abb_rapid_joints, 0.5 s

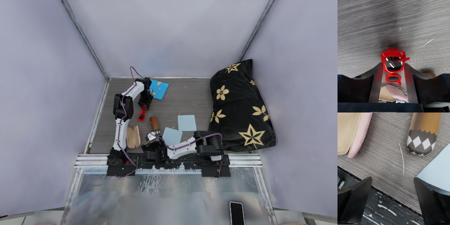R joints 93 108 60 -10 48 49, 86 102 44, 72 40 -57, 49 -87 0, 89. L joints -17 136 115 -71 0 -2, 403 186 29, -3 1 -100, -24 -97 -1, 45. Camera -179 -15 954, 50 1 -87, 0 -100 -1
T_ROB_R: MoveAbsJ [92.6,107.7,59.7,-9.7,47.9,49.1], vmax, fine, tool0;
T_ROB_R: g_MoveTo 89.4;
T_ROB_L: MoveAbsJ [-16.8,136.5,115.5,-70.7,-0.4,-2.4], vmax, fine, tool0;
T_ROB_L: g_MoveTo 45.0;

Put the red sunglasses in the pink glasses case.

T_ROB_R: g_MoveTo 89.0;
T_ROB_L: MoveAbsJ [-16.2,112.0,93.9,-75.6,1.5,-24.3], vmax, fine, tool0;
T_ROB_L: g_MoveTo 29.8;
